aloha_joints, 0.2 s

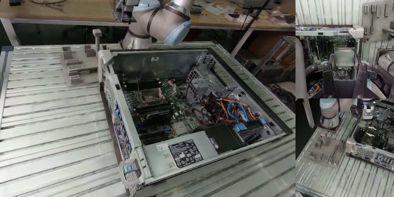R joints 35 -113 110 -88 -89 35, 307 -192 323, 0 0 -100, -100 1 0, 43. Camera 699 -318 486, -56 38 -73, 36 91 20
[0.608, -1.964, 1.920, -1.538, -1.549, 0.606, 0.52]

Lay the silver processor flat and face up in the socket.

[0.776, -1.885, 2.169, -1.868, -1.552, 0.775, 0.39]
